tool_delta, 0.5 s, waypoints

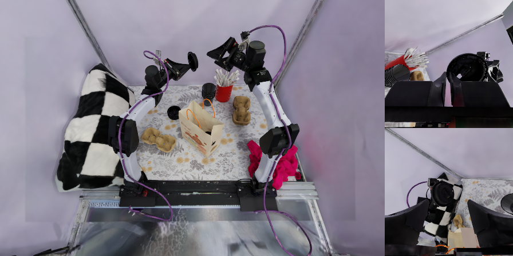R 88 509 677, -70 4 71, 46 79 41, 84. L -36 576 701, 69 -17 70, 18 -90 -40, 8. Camera 957, -2 86 51, 100 2 0

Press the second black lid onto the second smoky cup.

R516482525523498533501 L481537524483489448492
